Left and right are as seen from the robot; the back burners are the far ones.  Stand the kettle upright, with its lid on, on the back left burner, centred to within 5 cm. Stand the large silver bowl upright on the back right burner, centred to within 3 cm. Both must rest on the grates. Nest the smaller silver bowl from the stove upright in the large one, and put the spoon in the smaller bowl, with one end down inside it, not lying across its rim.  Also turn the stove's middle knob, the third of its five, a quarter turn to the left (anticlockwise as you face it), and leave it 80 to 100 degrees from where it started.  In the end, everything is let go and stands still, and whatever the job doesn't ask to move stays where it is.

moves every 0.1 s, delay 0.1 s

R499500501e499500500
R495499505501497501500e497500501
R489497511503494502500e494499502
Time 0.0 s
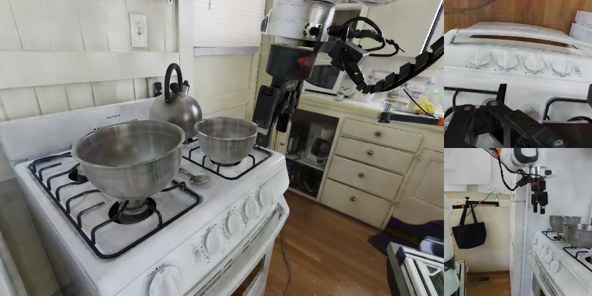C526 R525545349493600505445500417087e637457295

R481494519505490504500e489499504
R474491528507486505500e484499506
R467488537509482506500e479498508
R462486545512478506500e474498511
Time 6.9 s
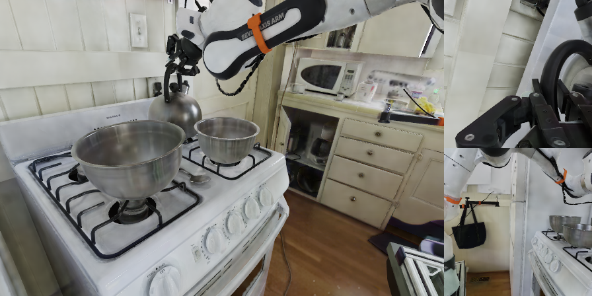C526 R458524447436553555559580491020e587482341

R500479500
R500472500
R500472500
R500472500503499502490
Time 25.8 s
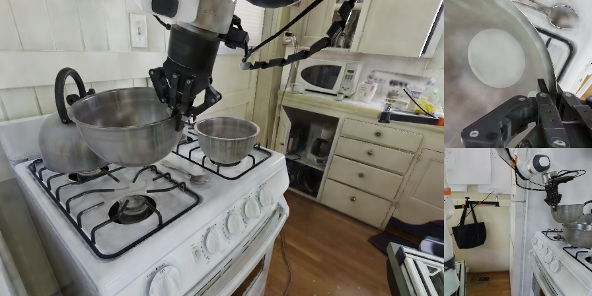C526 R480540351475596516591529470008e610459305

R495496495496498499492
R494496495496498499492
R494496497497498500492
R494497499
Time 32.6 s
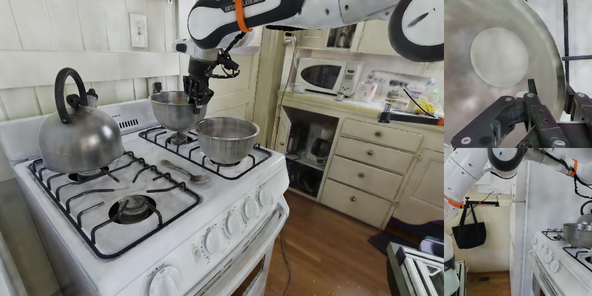C526 R478556438482597517565525428029e580492346

hold
hold
hold
hold
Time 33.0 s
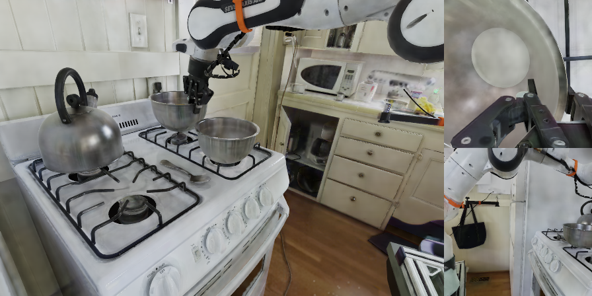C526 R478556438482597517565525428029e580492346

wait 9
R504487497
R506474494
R515468484501499500520
R523466475501498500520
R530471467500498500517
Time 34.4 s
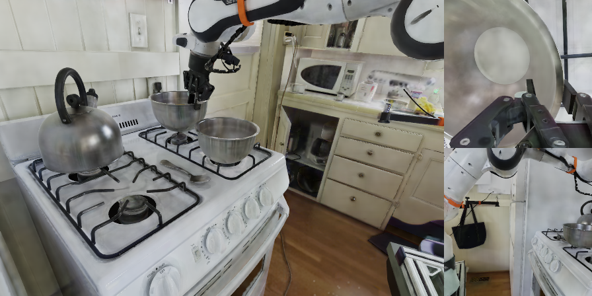C526 R479551437481597517565525428037e581490345

R536481460500497500507
R540490456501496500500
R542496454501495501500
R535500463501496501500
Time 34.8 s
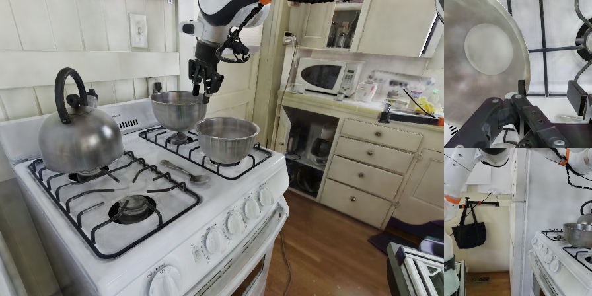C526 R485544428482597517566524429050e588479338

R536501463501496502500
R537500462501496502500
R540500458502496503500
R532499466501496503500
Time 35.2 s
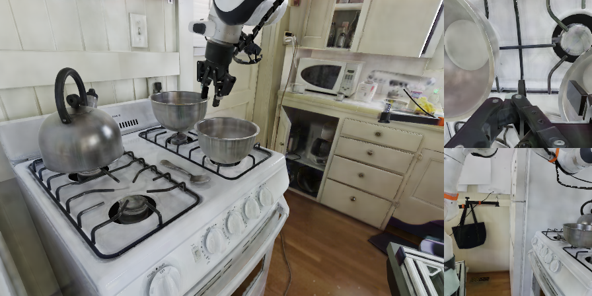C526 R493544419483597516568524431050e596470330

R534499464501496503500
R535499462501496504500
R537499459501496504500
R530499467501497504500
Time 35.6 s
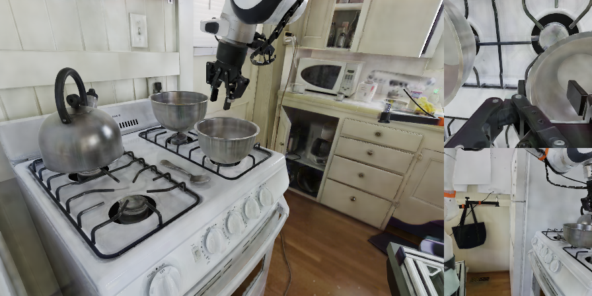C526 R501544410483597516570524433050e603464322

R532498465501497504500
R533498463501496504500
R537499459502496504500
R530499468502497504500
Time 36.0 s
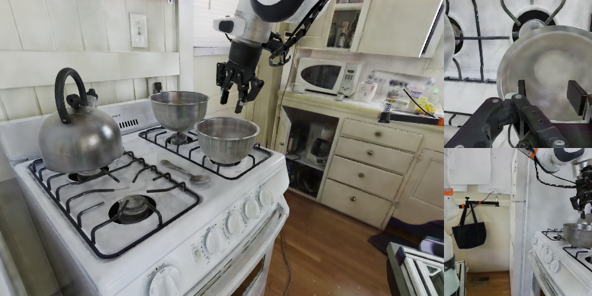C526 R508543401482597516572524435050e611460315

R530499467502497505500
R529499469501497505500
R528500469501497505500
R526500472501497504500
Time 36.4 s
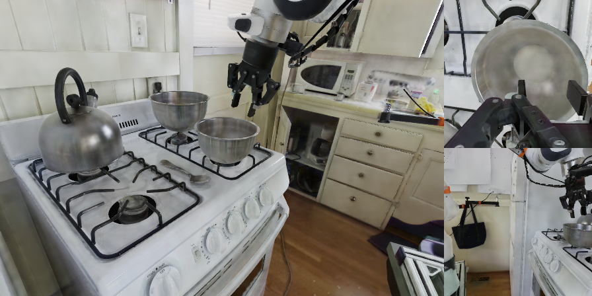C526 R515543393481597516574525437050e619458307

R521500476502497504500
R518500479502498504500
R514501482501498504500
R512501484501498504500
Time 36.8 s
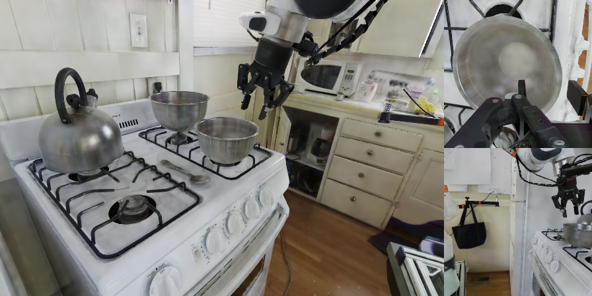C526 R521542387481597516575525438050e624457301

R510501486501498505500
R509501487501498505500
R509500487501498504500
R509500488501498504500
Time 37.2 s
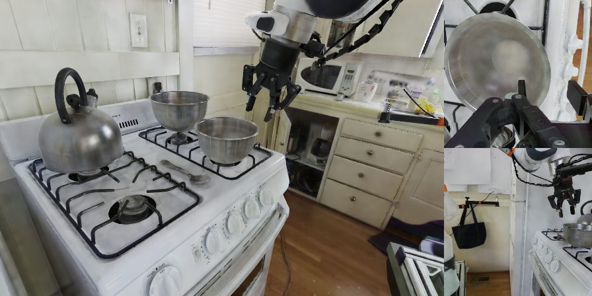C526 R523542384480597516575525439050e627457299

R507500490501499504500
R505500492501499504500
R503501493501499504500
R502501494501499504500
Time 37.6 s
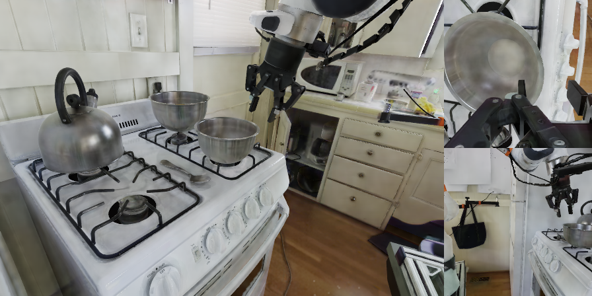C526 R525542383480597516575526440050e629457297

R501501495501499504500
R501501496501499504500
R501501496501499503500
R502500497
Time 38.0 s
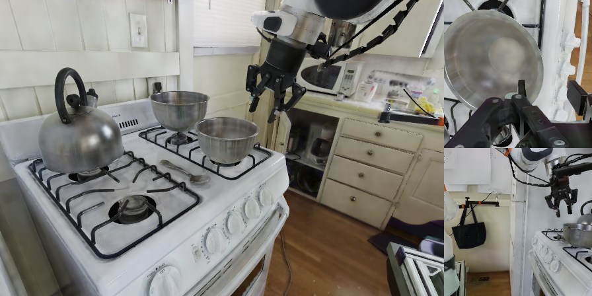C526 R525542382478596517575527440050e630457296

R501500498
hold
hold
hold
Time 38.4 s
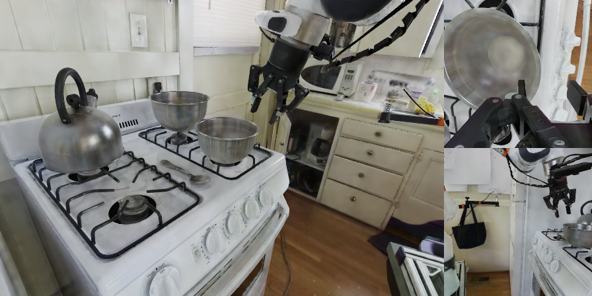C526 R526542381477596517575529441050e631457295

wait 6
R497511504
R494522506
R491535508
R489545509
R490543508500501500500
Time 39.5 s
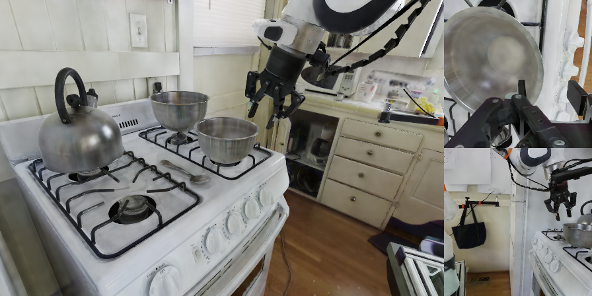C526 R524547382476596517575529441050e629457297

R491537508
R493529507
R494523506
R496515504
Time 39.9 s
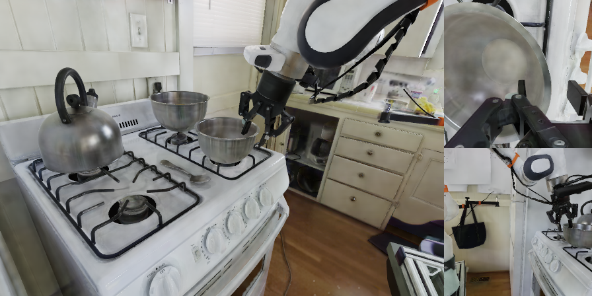C526 R521558384476596517575529441050e624457302

R498508503
R500504502501501500460
R500501501501501500460
R501501501501501500460
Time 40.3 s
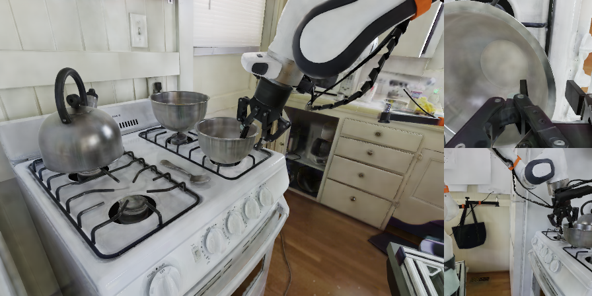C526 R520561385476596517575529441041e622457303

R501501501501501500463
R501501501500501500473
R501501500500501500483
R501501500500500499490
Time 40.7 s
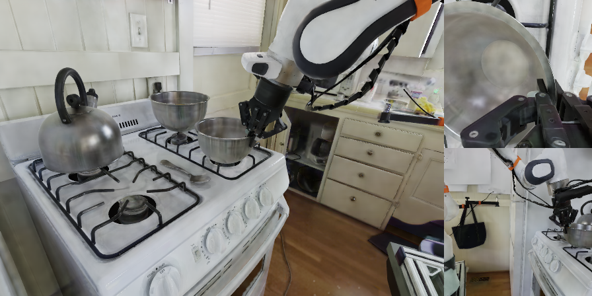C526 R520561385476595517575530441009e622457303

R501501500500500499490
R501501500500500499490
hold
hold
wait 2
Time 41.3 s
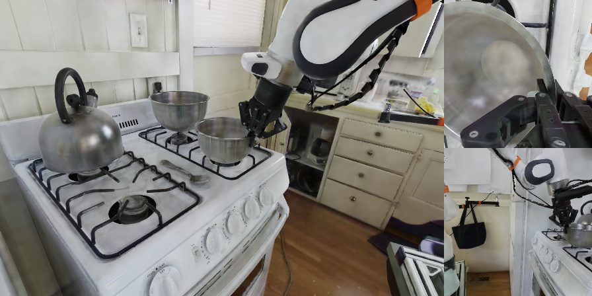C526 R520561385476595517575530440009e622457303

R501488500
R501475500
R501456500
R501437500
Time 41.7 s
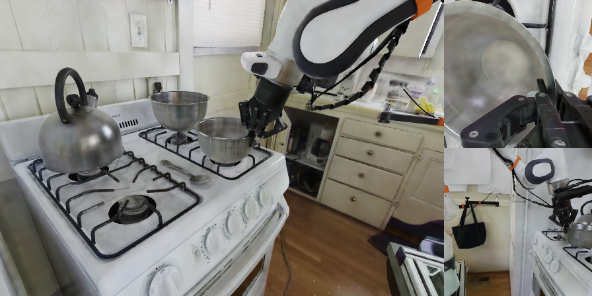C526 R520560385477596517575529440009e622457303

R500423500
R501418499
R501427498
R501438498
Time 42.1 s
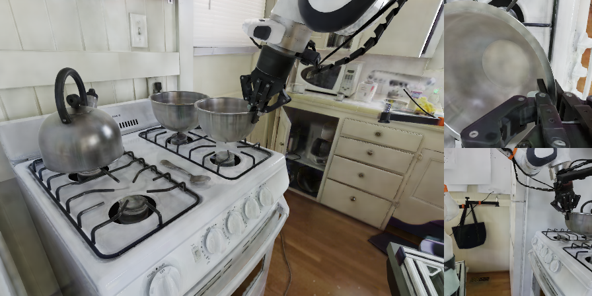C526 R520543385477596517575529440009e626457299

R501459498
R500475499
R500485499
R500489499
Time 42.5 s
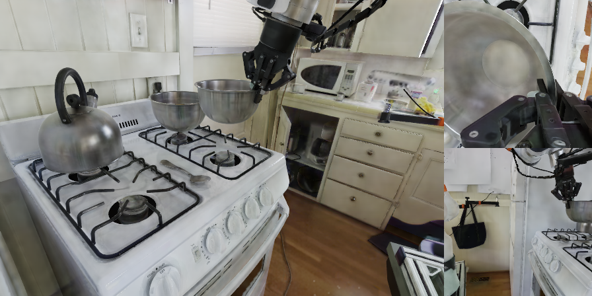C526 R520533385477596518575529440009e628457297

R500489499
R500489499
R499489499
R499492500
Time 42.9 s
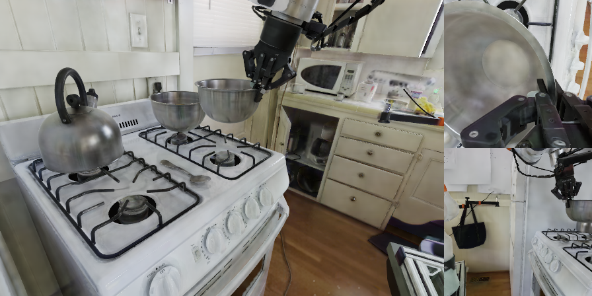C526 R521532385477596518575529440009e628457297

R500495499
R500498499
R500500498
R500501497
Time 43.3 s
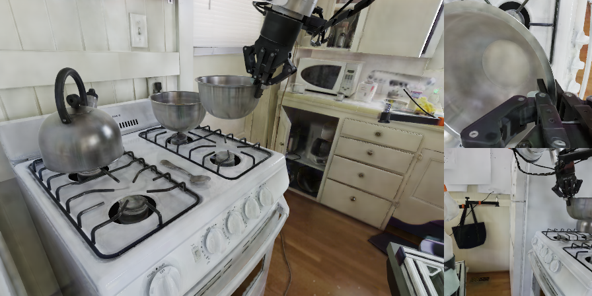C526 R521530386477596518575529440009e628457297

R499501497
R499501498
R500501498
hold
hold
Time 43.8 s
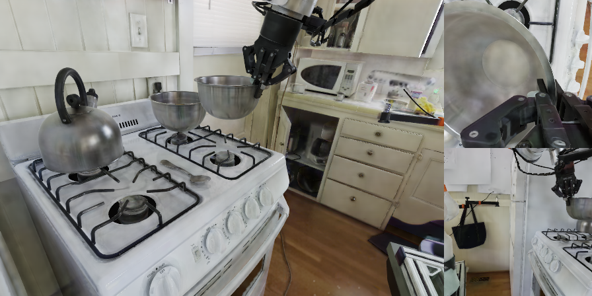C526 R520530385477596517575529440009e628457298

hold
R491501511501501501490
R482500523501502502490
R472500534502503503490
R464501545502504503490
R458502551502504503490
R463503545502504503490
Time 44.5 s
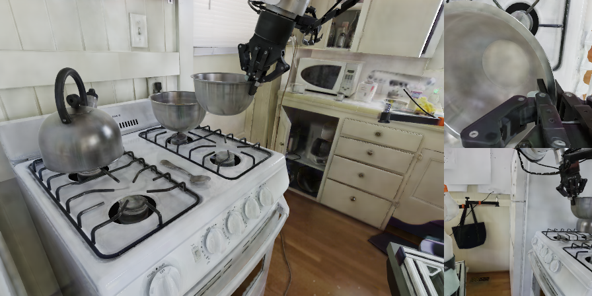C526 R516529391475595518574530440009e625457301

R463503546503504502490
R462502547503505502490
R460501551504505503490
R466501545504504502490
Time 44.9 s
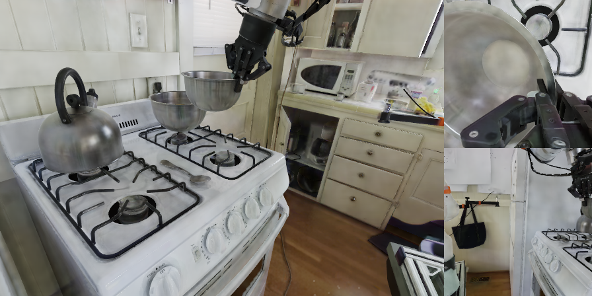C526 R508530400474595519572532438009e617458309

R465502547504504502490
R464502548503504502490
R461501552504505502490
R467502546503504502490
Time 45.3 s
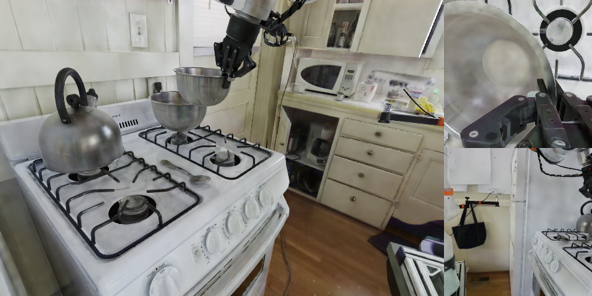C526 R501529410472594521570534437009e610461317

R466503547503504501490
R465504548502504501490
R463503551502504501490
R469504543502504500490
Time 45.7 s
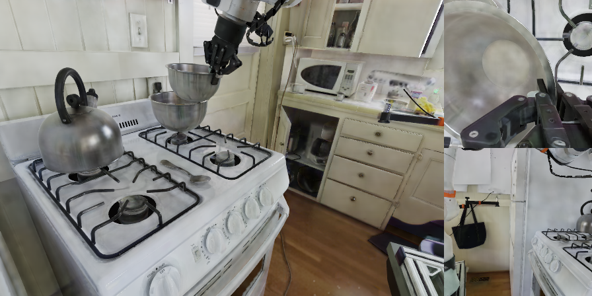C526 R493529420471593523568537437009e602466325

R469506545501504499490
R468507546501504499490
R465508550501504499490
R471508542501504500490
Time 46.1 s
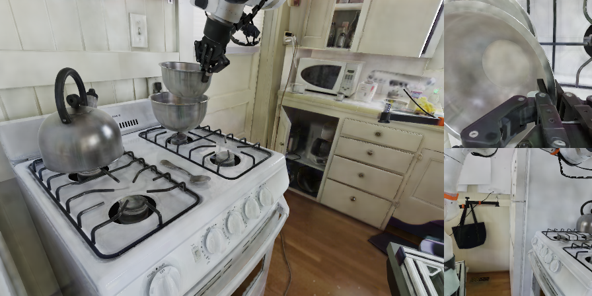C526 R484529430471593524567538436009e593474334

R474520539500504499490
R476531535499504497490
R481541529498503496490
R485545525498503496490
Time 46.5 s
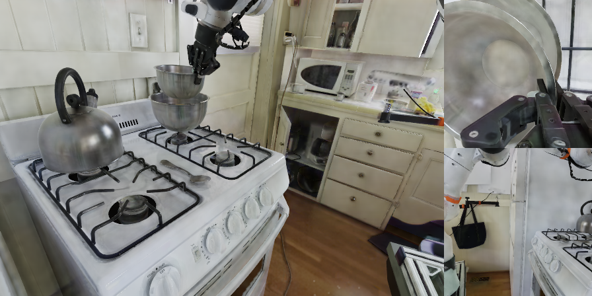C526 R480533437472593523567536435009e587481340

R489539520499503496490
R492533516499503497490
R494527513500503497490
R496522511500503498490
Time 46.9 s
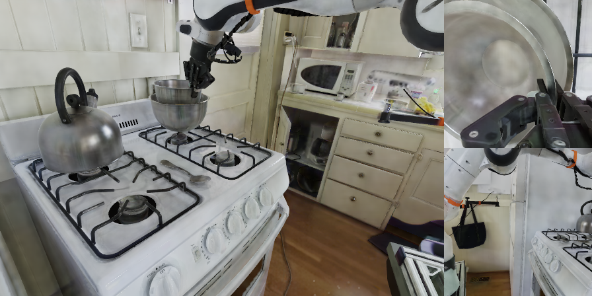C526 R477544440475595520568532434009e582489345

R497520510501503498490
R498519510501503498490
R498518510501503499490
R498514510502503499490
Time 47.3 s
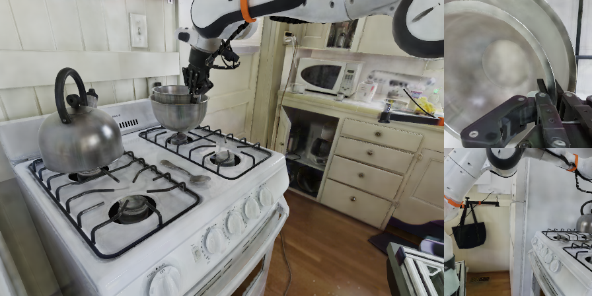C526 R476549440476595519568530434009e581491346

R498514511502503500490
R498514511502503500490
R498516511502503500490
R498517511502503500490
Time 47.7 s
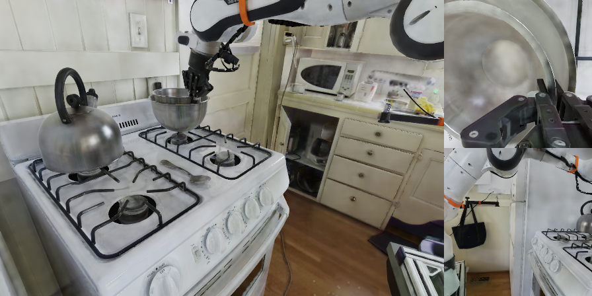C526 R476551440477596518569529433009e581492346

R498515511503503500490
R498513511503503501490
R498511510503503501490
R499510509502503500490
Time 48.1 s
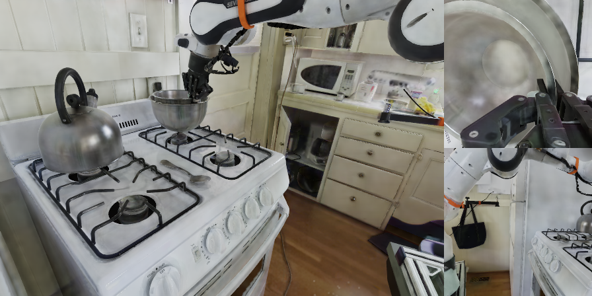C526 R476552440477596518569529433009e580492347

R499510509502503500514
R499509509502503500507
R499509508502502501507
R500509505
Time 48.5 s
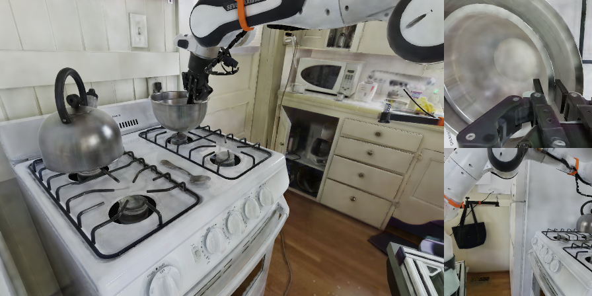C526 R476553441477595520568531433017e580493347

R500508504
R500506504
R500503503
R500503502
